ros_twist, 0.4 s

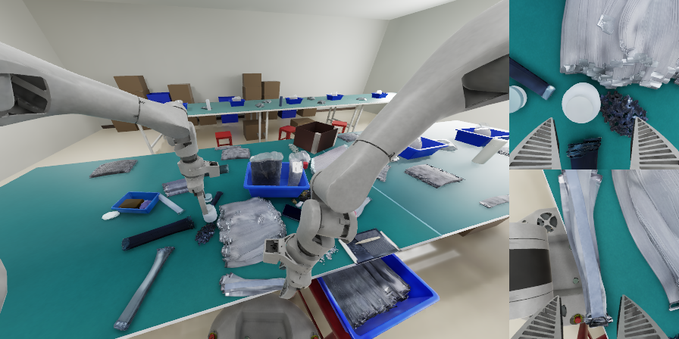R 234 -56 56, 2 14 -99, 99 -11 0, 68. L 495 272 131, 0 0 -100, -92 -39 0, 91. Base. Camera 52 26 628, 82 2 -57, 2 -100 -1

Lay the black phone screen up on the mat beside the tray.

right_twist: {linear: {x: 0.125, y: -0.064, z: 0.081}, angular: {x: 0.04, y: 0.01, z: -0.16}}
right_gripper: {position: 0.092}
left_twist: {linear: {x: 0.000, y: 0.000, z: 0.000}, angular: {x: 0.00, y: 0.00, z: 0.00}}
left_gripper: {position: 0.092}
cmd_vel: {linear: {x: 0.000, y: 0.000}, angular: {z: 0.000}}
